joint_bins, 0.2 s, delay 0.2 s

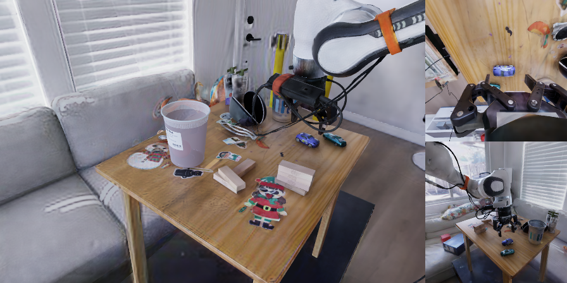R joints -18 -2 8 -121 -14 117 104, 512 -138 55, -6 -20 -98, 96 -28 0, 86. Camera 332 591 434, 48 -70 -52, -82 -57 1

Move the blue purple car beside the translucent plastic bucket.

128 130 126 123 127 136 128 250
